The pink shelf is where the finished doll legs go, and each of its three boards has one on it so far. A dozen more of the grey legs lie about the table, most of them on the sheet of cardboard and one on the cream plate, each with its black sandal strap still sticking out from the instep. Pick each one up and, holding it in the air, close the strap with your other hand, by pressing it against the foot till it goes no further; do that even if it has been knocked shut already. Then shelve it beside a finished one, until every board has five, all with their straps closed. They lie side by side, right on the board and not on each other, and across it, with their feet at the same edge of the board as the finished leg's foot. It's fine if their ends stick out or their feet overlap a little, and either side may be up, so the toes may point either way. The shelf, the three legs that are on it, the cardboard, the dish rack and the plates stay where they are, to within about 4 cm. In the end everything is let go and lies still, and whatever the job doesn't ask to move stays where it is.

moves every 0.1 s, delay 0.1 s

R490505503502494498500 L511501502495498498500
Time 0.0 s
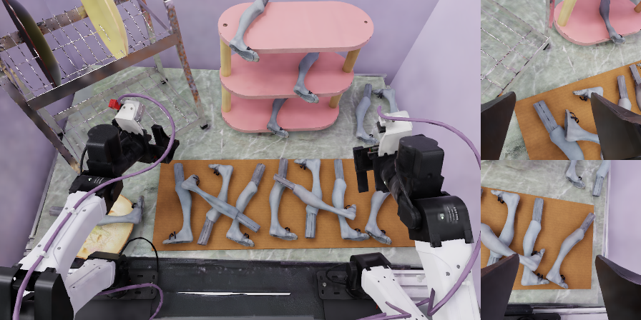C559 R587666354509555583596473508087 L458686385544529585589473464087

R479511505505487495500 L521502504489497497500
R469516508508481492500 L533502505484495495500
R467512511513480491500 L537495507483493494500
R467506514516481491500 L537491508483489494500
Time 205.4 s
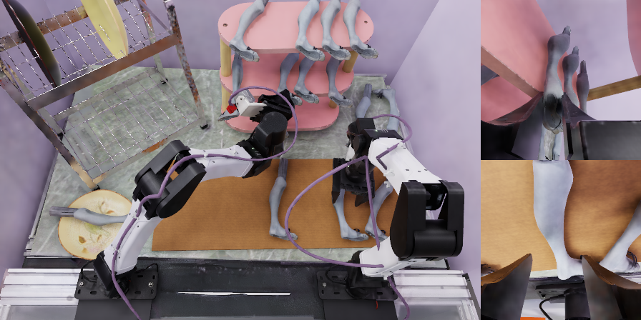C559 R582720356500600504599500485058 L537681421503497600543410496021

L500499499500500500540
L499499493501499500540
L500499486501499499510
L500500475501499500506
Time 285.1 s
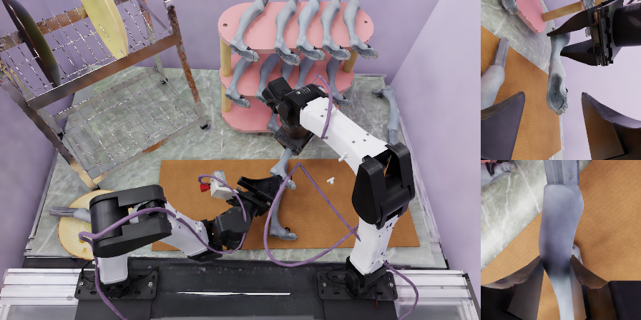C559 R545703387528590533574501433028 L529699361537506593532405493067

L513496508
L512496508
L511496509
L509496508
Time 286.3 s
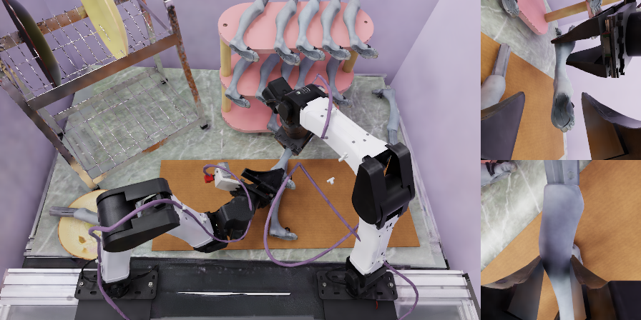C559 R545703387528590533574501433028 L531700366538507592533406494067

L505492502501500500460
L503496501501500501460
L501500500500500501471
L500500500500500501475
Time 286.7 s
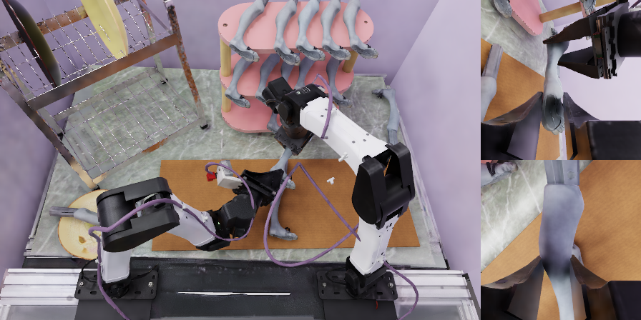C559 R545703388528590533574501433028 L533698367538506592531405493023

L500500500500500501478
L500501500500500501479
L500501500500500501479
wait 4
R500500499500500500540
R500500499500500500540
R496502493496500503540
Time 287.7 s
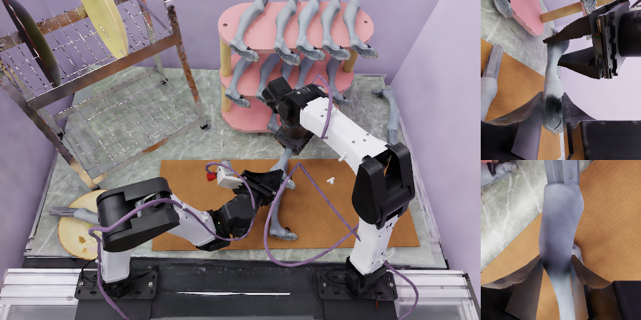C559 R545703388528590533575502433047 L533699367538507592533406493021

R493504487492501506507 L501494500501500497490
R490506480488501510500 L501491500501499495490
R489507476485501511500 L501491500501499495490
R491505479487502509500 L501491500501499495490
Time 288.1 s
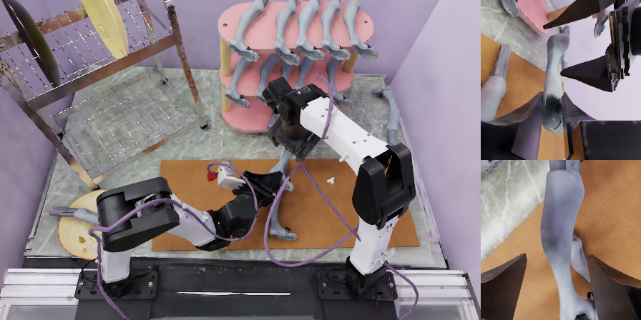C559 R542703385522593529575503434070 L533701367538509592537407494021

R494505480487502509500 L501491500501500495490
R496505483488503508500 L501492500501500495490
R497504484489503508500 L501494500500500496490
R499504486491503506500 L501496500
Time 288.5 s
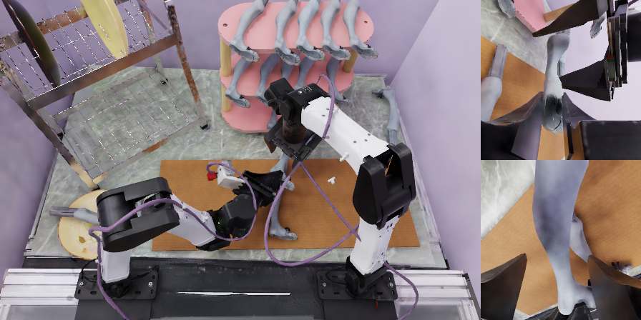C559 R539704380513597520575504434070 L533699367538507592534406493021

R499505486491503505500
R500505486491503504500
R501507484490503504500
R502507485490503503500
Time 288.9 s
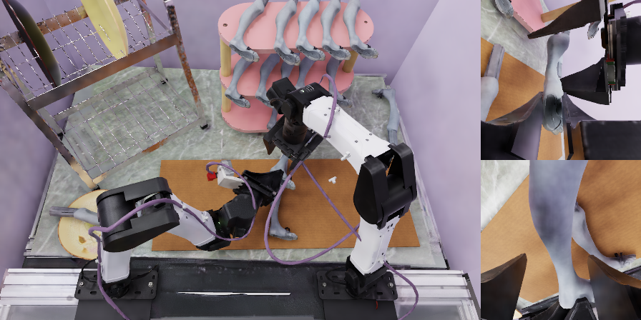C559 R537704379506599515574505433070 L533699367538506592533406493021

R504508486491503502500
R506509487491503501500
R507509489492503500500
R507509490493502499500
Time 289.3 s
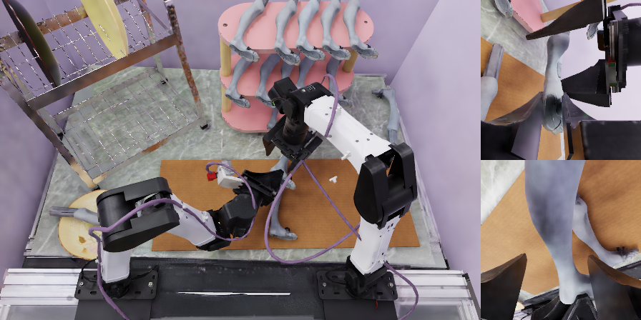C559 R536703377502599512573506432070 L533698367538506592532406493021

R507509490494502498500
R507509491494502498500
R507509491494502498500
R506507492495502498500
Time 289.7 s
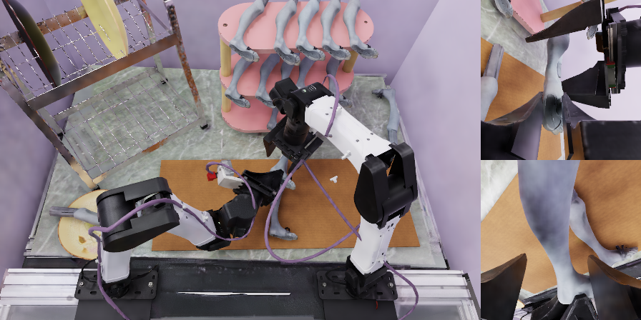C559 R537704377502599510573505432070 L533698367538506592532406493021

R504505495497501499500
R502504497
R501503499
hold
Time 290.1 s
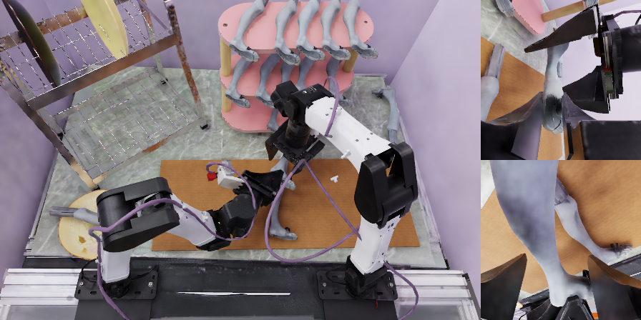C559 R538705375503600506572502431070 L533699367538507592533406493021

hold
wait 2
R496501500
R494502498
R492503496
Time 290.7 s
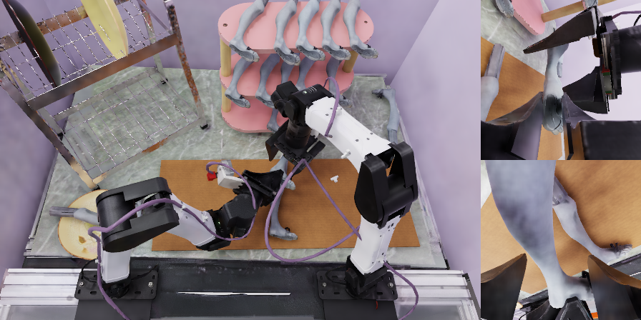C559 R538706375503600506572502431070 L533699367538507592533406493021

R492503496
R491501496
R489500495
R488500495
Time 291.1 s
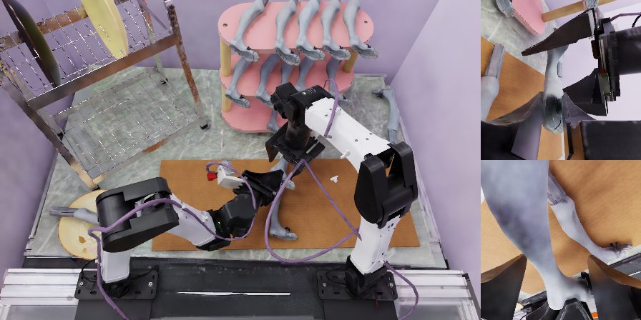C559 R538706374504600505571501430070 L533699367538507592533406493021

R489500496
R490500496 L500497500
R491500497 L500497500
R491500496 L500497500
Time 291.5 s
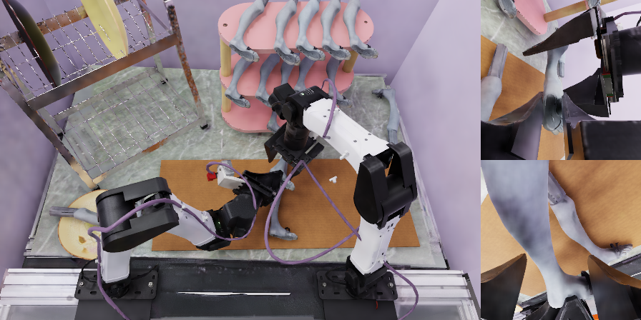C559 R538706374505600506571500430070 L533699367538508592534406494021

R491500496 L500497500
R491500497 L500497500
R491499497 L500497500
R492499497 L500496500
